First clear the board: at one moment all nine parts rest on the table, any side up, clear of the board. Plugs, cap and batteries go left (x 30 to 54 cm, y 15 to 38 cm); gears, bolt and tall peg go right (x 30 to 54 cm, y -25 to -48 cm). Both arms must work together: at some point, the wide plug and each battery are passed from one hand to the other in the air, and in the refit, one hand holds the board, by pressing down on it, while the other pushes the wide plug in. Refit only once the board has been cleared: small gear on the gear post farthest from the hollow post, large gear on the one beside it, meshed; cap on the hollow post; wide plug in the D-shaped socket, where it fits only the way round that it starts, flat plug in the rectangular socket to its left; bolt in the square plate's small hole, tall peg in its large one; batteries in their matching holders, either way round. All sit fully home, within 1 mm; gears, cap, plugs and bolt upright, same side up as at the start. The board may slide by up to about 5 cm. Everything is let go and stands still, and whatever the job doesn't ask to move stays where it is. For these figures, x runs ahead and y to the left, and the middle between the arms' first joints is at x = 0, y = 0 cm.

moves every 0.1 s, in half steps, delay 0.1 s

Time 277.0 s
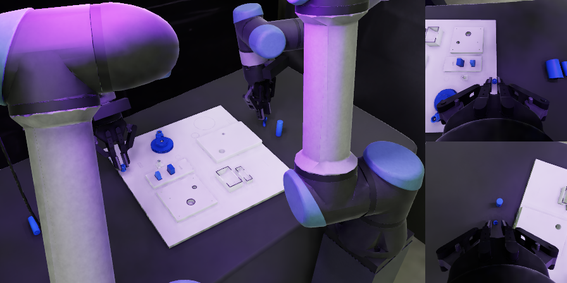C541 R541698514520597485439500421025 L451698462526588460416500446012

L617492547
L581496531
L547500518
L524502509
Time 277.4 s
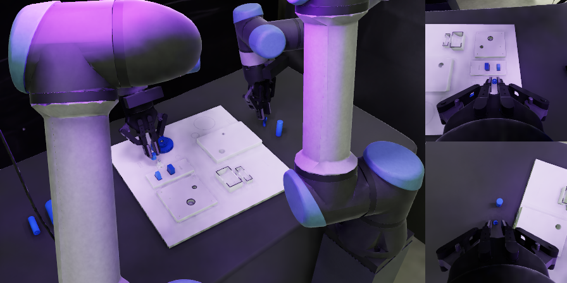C541 R541698514520597485439500421025 L468696469526588460416500446012

L510504503
L504506501
L500504500
L497504497
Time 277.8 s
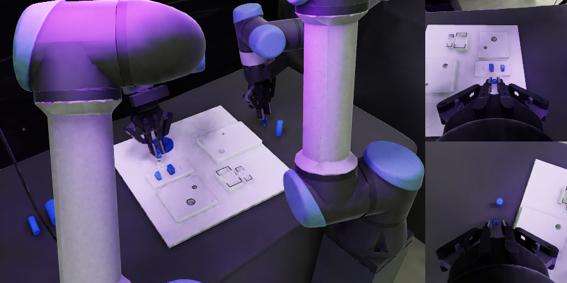C541 R541698514520597485439500421025 L470696470526588460416500446012

L496502499
L496500499
L496500499
hold
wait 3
